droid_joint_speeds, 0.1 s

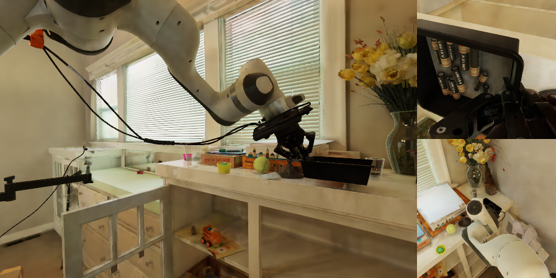R joints -1 36 -9 -84 -16 147 -10, 813 -151 63, 42 -28 -86, -19 90 -39, 8. Camera 197 -453 164, 62 78 -3, 78 -62 -2

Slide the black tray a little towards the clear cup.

[0.01, 0.07, -0.02, -0.02, -0.01, 0.08, 0.03, 1.00]
